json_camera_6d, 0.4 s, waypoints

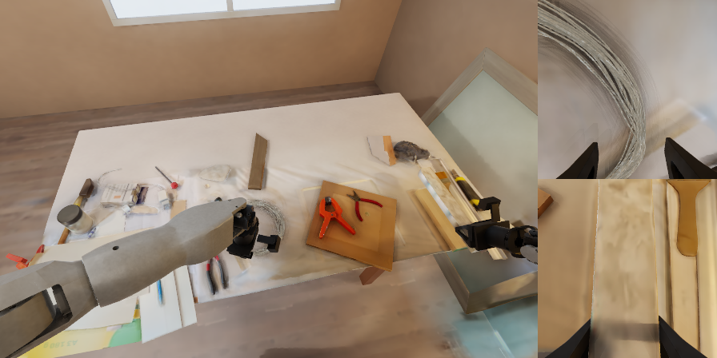R 598 151 807, -12 -4 99, 98 -16 11, 44. L -72 215 818, 0 60 80, -23 78 -58, 48. Base. Head 0 53. Camera 816, 0 -60 -80
{"right": {"position": [0.598, 0.151, 0.807], "rotation": [-0.158, -0.986, -0.056, 0.981, -0.163, 0.110], "gripper": 0.044}, "left": {"position": [-0.072, 0.215, 0.818], "rotation": [0.973, 0.188, -0.137, -0.233, 0.777, -0.585], "gripper": 0.048}, "base": [0.000, 0.000, 0.000], "head": [0.000, 0.921]}

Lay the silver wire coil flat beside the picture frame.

{"right": {"position": [0.596, 0.172, 0.838], "rotation": [-0.152, -0.987, -0.056, 0.979, -0.158, 0.130], "gripper": 0.001}, "left": {"position": [-0.072, 0.224, 0.834], "rotation": [0.972, 0.191, -0.138, -0.236, 0.783, -0.576], "gripper": 0.050}, "base": [0.000, 0.000, -0.001], "head": [0.000, 0.921]}
